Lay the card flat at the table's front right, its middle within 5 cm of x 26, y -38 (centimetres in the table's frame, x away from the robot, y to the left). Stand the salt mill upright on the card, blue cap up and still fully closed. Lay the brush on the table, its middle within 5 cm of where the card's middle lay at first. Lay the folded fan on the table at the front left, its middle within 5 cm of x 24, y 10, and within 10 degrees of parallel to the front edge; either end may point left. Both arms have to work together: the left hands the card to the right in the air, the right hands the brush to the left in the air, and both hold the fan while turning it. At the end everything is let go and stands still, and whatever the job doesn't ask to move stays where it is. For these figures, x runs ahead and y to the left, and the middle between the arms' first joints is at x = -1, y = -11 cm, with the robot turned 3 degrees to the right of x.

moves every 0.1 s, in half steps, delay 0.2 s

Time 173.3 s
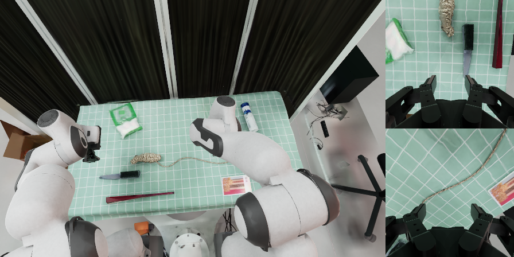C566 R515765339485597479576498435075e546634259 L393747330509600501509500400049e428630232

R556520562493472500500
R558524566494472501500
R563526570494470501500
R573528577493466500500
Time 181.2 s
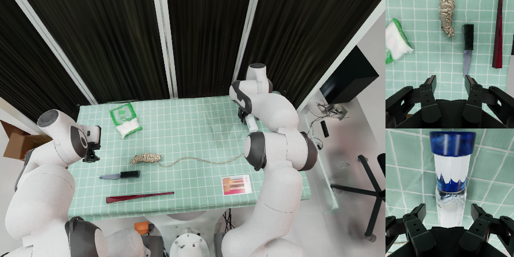C566 R576789388507593465597502523075e564674305 L393747330509600501509500400049e428630232

R503514512
R503512510
R501506508
R500502507
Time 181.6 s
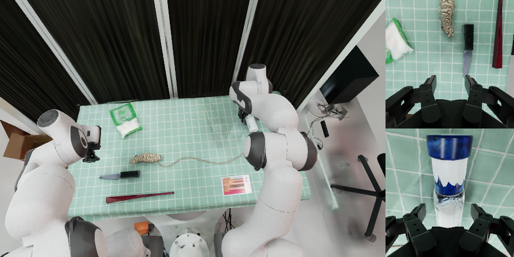C566 R576791389508594466597500523075e564674305 L393747330509600501509500400049e428630232

R500498507
R500496507
R499498504
hold
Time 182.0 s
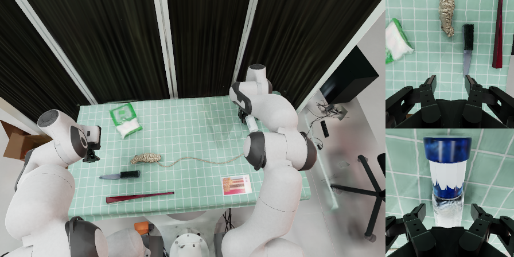C566 R577791389508594467597500522075e564675305 L393747330509600501509500400049e428630232

hold
R498500496
R498498496
R498498496
